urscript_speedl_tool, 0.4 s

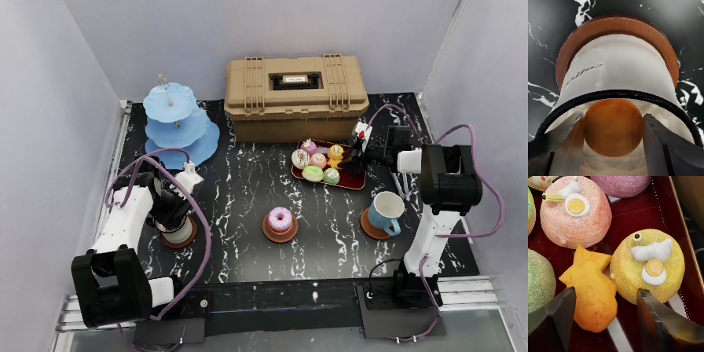R 240 895 605, -85 36 39, 40 -5 91, 41. L -278 847 374, 21 95 24, 74 1 -68, 39. Camera 934, -2 86 52, 100 2 0

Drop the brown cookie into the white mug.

speedl(in_tool([0.004, 0.002, -0.002, -0.01, 0.00, 0.00]), a=5) # right
rq_move(135) # right
speedl(in_tool([0.000, 0.001, 0.001, 0.00, 0.01, 0.00]), a=5) # left
rq_move(180) # left
